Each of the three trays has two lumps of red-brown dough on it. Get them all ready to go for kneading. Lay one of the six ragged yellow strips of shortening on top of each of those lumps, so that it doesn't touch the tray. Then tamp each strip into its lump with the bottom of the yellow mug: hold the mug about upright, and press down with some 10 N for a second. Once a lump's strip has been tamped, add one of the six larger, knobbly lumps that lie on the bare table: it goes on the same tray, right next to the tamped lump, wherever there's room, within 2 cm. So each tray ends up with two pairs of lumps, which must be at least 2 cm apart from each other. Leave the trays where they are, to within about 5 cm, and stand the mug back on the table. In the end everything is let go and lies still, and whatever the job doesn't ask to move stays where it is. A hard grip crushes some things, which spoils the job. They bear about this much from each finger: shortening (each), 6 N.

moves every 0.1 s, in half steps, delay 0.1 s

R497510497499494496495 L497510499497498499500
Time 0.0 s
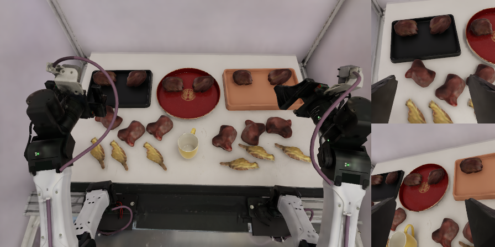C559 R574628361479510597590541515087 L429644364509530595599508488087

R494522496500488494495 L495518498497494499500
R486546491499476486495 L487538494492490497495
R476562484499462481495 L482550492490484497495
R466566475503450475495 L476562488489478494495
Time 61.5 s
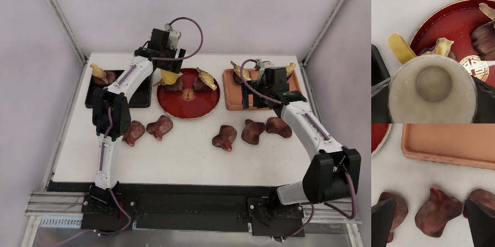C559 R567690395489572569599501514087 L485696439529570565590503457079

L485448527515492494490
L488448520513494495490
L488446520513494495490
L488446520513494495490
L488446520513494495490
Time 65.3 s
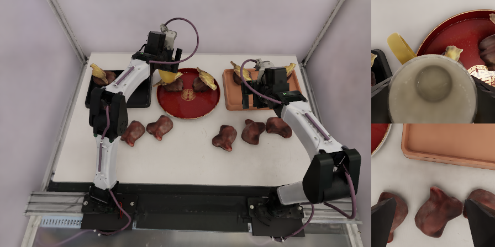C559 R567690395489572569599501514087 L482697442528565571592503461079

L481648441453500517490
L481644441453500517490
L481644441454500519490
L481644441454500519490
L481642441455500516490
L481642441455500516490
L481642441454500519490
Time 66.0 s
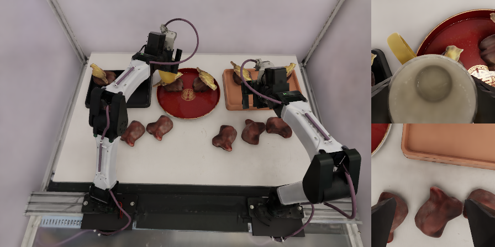C559 R567690395489572569599501514087 L482697442528565571592503461079

L481638443455500518490
L480636444455500516490
L481636443455500516490
L476658430445500520490
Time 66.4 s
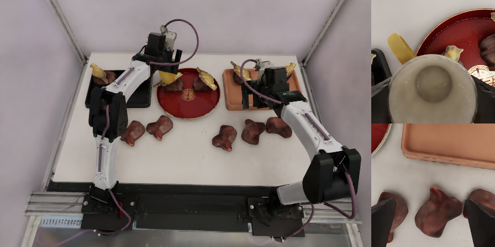C559 R567690395489572569599501514087 L482698442528565571592503461079

L477656432445500520490
L477656432447500519490
L477654432447500519490
L477654432447500519490
L477654432447500519490
L477654432447500519490
L477654432447500519490
L477654432447500519490
L477654432447500519490
L477654432447500519490
L477654432447500519490
L477654432447500519490
L477654432447500519490
L500500500500500500490
hold
L499506498
L499510496
L499512496
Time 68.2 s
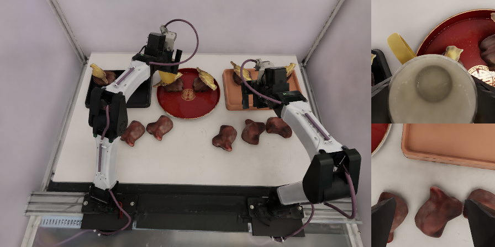C559 R567690395489572569599501514087 L482698442528564571592503461079

L499512496
L496528489491500504490
L493542483487500505490
L488568470478500509490
L483596457470500510490
L478622446460500514490
L479628442457500515490
L474654431447500519490
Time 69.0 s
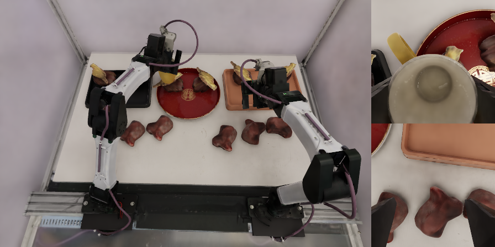C559 R567690395489572569599501514087 L482698442528563572592503461079

L474652431449500518490
L474650431449500518490
L474650431449500518490
L475648432447500519490
L475648432447500519490
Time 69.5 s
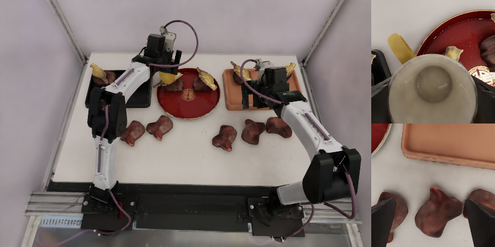C559 R567690395489572569599501514087 L482698442528563572592503461079

L475648432447500519490
L475648432447500519490
L475648432447500519490
L475648432447500519490
L475648432447500519490
L474648431447500519490
L474648431447500519490
L475648432447500519490
L500500500500500500490
hold
L499506496
L499510496
L499512496
L499512496
L493540483487500505490
L489568472478500509490
L484594459470500510490
L485598457468500511490
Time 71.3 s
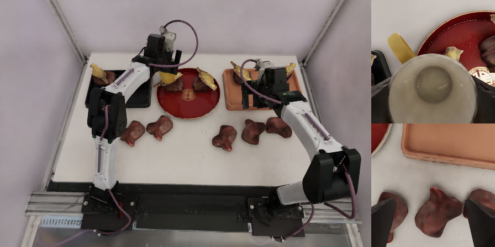C559 R567690395489572569599501514087 L482698442528562573592503461079

L480624445458500514490
L476650434449500518490
L476648434451500517490
L476646434451500517490
L476646434451500517490
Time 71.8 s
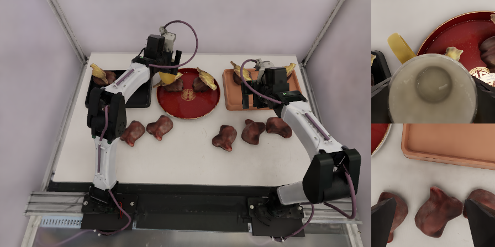C559 R567690395489572569599501514087 L482698442529562573592503461079

L476646434451500517490
L476646434449500518490
L476644434449500518490
L476646434449500518490
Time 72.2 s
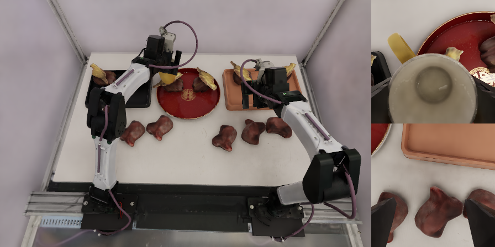C559 R567690395489572569599501514087 L482698442529561573592503461079

L476644434449500518490
L476644434449500518490
L476644434449500518490
L476644434449500518490
L476644434449500518490
L476644434449500518490
L500500500500500500490
hold
L499506498
L499510496
L499510496
L493538483487500505490
L488566470478500509490
L487574467476500510490
L482600455467500513490
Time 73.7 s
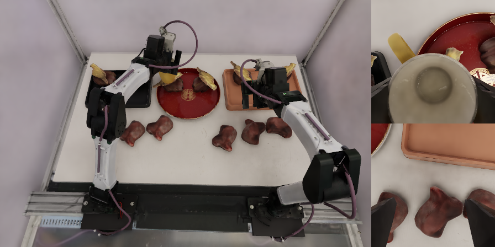C559 R567690395489572569599501514087 L482698442529561574592503462079

L479626442457500515490
L477634438455500516490
L478630440457500515490
L478630440457500515490
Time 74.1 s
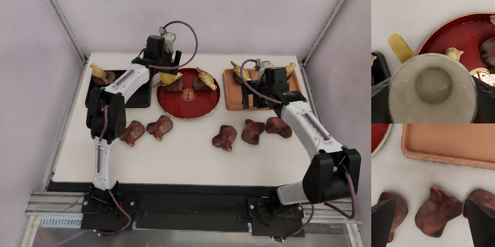C559 R567690395489572569599501514087 L482698442529561574592503462079

L478630440455500516490
L479628442455500516490
L477628442455500516490
L479628442455500516490
L478628440455500516490
L477628442455500516490
L479628442455500516490
L478628440455500516490
L479628442455500516490
L479628442455500516490
L485596457464500512490
L488564470476500510490
L494534485485500506490
L500504500496500501490
L500488500
L499476498494500502490
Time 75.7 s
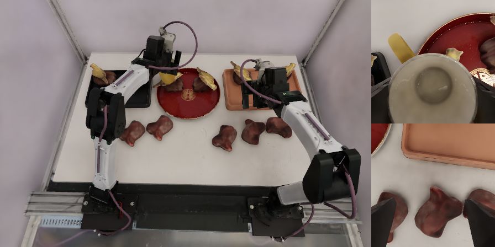C559 R567690395489572569599501514087 L482698442529560574592503462079

L499448498494500502490
L497422499
L476412505496494501490
L455406516502490499490
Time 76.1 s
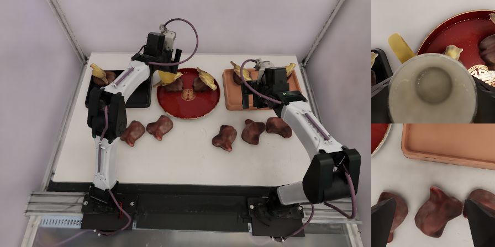C559 R567690395489572569599501514087 L481696441527565571592503462079

L431408532511486496490
L411408546517482495490
L403408558523480493490
L400410562526480494490
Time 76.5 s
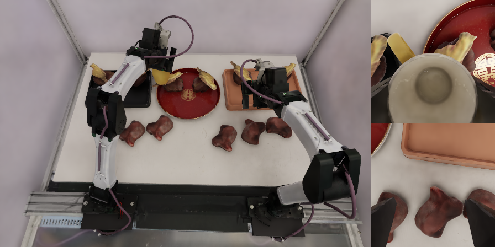C559 R567690395489572569599501514087 L473696440522572566594502466079

L409412564527482493490
L415412567530484494490
L446408558532490494490
L444410559533490496490
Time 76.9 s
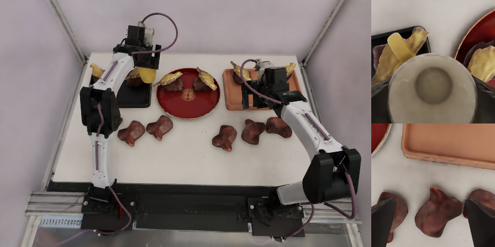C559 R567690395489572569599501514087 L457698444514574566597502476079

L439412563533488496490
L444414564533490496490
L444418564533490497490
L444426559533488497490
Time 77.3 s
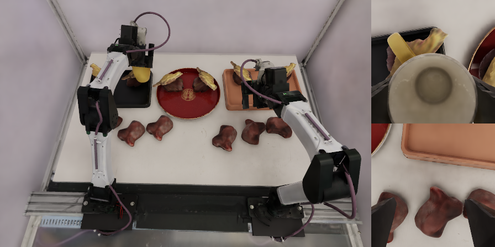C559 R567690395489572569599501514087 L451699446512574566598501480079

L451426556532490500490
L459426553532490500490
L466426550532492500490
L470426549530492501490
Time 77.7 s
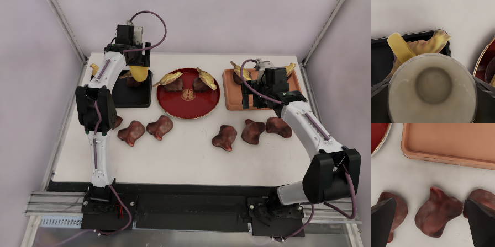C559 R567690395489572569599501514087 L448699448512573567598501482079

L471438546530492501490
L471450546530494501490
L473466545530494501490
L477482539528494500490
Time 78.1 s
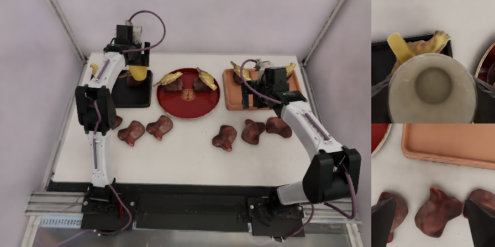C559 R567690395489572569599501514087 L447699449511571569599501483079

L477490535524494501490
L478498530520494501490
L476522516508494503490
L474548500497494503490
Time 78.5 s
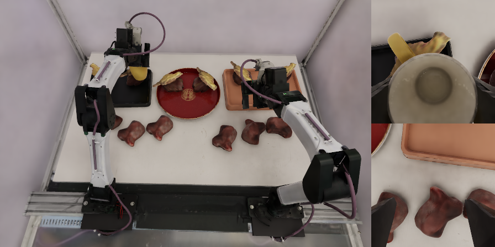C559 R567690395489572569599501514087 L447700450512568572599501483079

L474556493491494504490
L472580479481494506490
L471604466471494507490
L472614462468496506490
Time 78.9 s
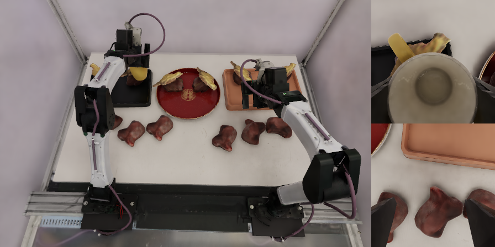C559 R567690395489572569599501514087 L447701450512567574599501483079

L472612462468494506490
L472612462468496506490
L472610462466494507490
L472610462466494507490
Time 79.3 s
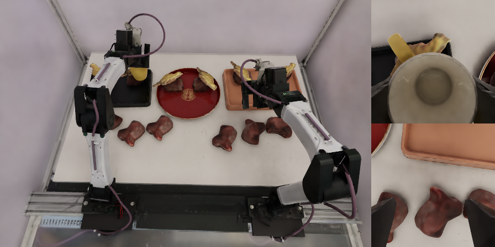C559 R567690395489572569599501514087 L447701450512566574599501483079

L472610462466494507490
L472610462466494507490
L471628454460494507490
L470642445454496508490
L470642445455494507490
L470640445455494507490
L470640445455494507490
L470640445455496507490
L470640445456496509490
L470640445456496509490
L470640445455494507490
L470640445455494507490
L470640445455494507490
L470640445456496509490
L470640445456496509490
L470640445455494507490
L470640445455496507490
L500500500500500500490
hold
L497504499
L497508499
L497508499
L500490496
L501472493
L504440490
L507410484
L484390491503494501490
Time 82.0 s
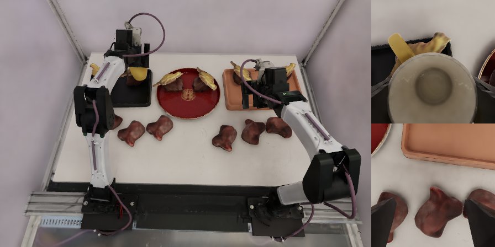C559 R568690395489572569599501514087 L447699449511568572599501483079

L460376503509488501490
L435382515515484500490
L412396522519482499490
L399414521519480499490
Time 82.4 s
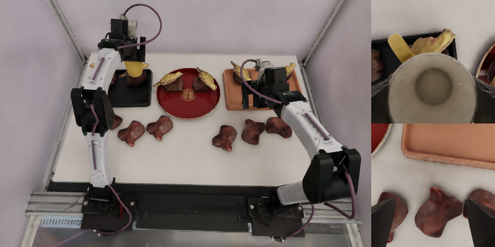C559 R568691395489572569599501514087 L442690448507571570599502487079

L428428518517486500490
L436428523520488501490
L440422528524490501490
L428418531526488500490
